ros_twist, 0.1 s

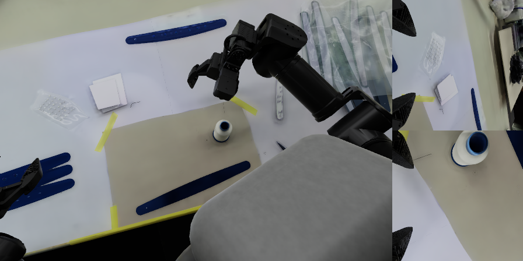R 454 -63 82, -5 34 -94, 53 81 27, 92. L 385 454 216, 77 -28 -58, -37 -93 -4, 92. Camera 155 63 860, 24 -8 -97, -30 -95 0

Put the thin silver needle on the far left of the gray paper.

right_twist: {linear: {x: -0.066, y: -0.119, z: -0.117}, angular: {x: -0.57, y: -0.01, z: 0.69}}
right_gripper: {position: 0.092}
left_twist: {linear: {x: 0.000, y: 0.000, z: 0.000}, angular: {x: 0.00, y: 0.00, z: 0.00}}
left_gripper: {position: 0.092}
